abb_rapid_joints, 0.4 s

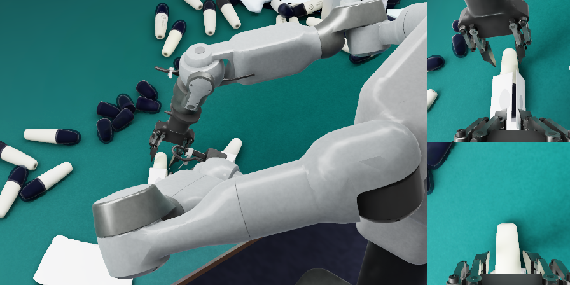R joints -9 72 -40 70 145 14 63, 577 23 35, 28 20 -94, -76 -55 -34, 46. L joints -11 -47 91 -105 -61 27 -38, 494 96 64, 67 -24 -70, -70 -51 -50, 16. Camera -189 830 1262, 42 -55 -73, -80 -60 0
T_ROB_R: MoveAbsJ [-9.3,72.0,-40.2,69.9,145.0,14.3,63.2], vmax, fine, tool0;
T_ROB_R: g_MoveTo 46.1;
T_ROB_L: MoveAbsJ [-10.7,-47.1,90.6,-104.8,-61.1,26.7,-38.2], vmax, fine, tool0;
T_ROB_L: g_MoveTo 16.1;

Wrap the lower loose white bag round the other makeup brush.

T_ROB_R: MoveAbsJ [-5.2,66.8,-38.2,82.0,146.5,19.0,72.3], vmax, fine, tool0;
T_ROB_R: g_MoveTo 85.6;
T_ROB_L: MoveAbsJ [-18.5,-41.6,92.3,-116.9,-65.6,31.4,-41.7], vmax, fine, tool0;
T_ROB_L: g_MoveTo 57.5;
